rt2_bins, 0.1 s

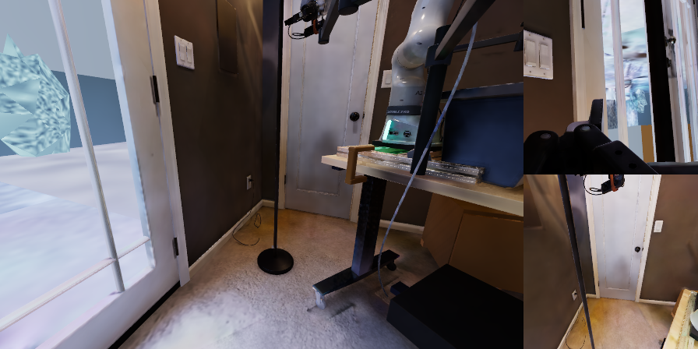R 478 234 1352, -12 88 -45, -99 -12 4, 69. Camera -504 904 903, 85 -44 -28, -46 -89 0

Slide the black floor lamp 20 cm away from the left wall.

0 122 135 129 128 126 120 53
